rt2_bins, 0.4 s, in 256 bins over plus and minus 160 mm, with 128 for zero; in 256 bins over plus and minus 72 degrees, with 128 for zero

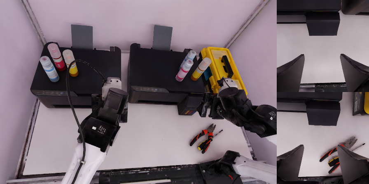R 237 -228 225, 67 -10 -73, -16 -99 -1, 70. L 280 183 230, 69 -11 -71, -15 -99 0, 70. Camera 36 211 821, 46 -22 -86, -20 -97 15

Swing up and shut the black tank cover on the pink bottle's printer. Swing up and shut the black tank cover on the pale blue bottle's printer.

0 128 128 128 128 128 128 54 128 128 128 128 128 128 53
